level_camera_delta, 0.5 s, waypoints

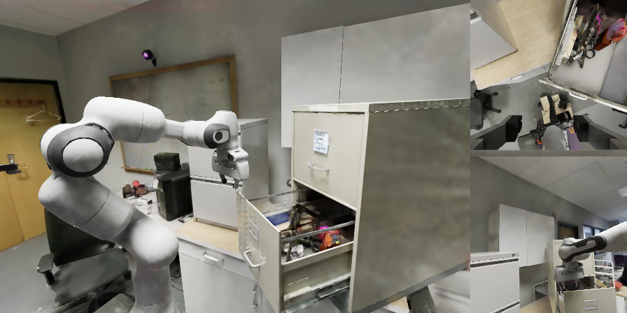R -36 306 836, 0 100 2, 63 2 -78, 61. Camera 783, -1 23 97, 100 5 0

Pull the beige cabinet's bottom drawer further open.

R561502480499523500498
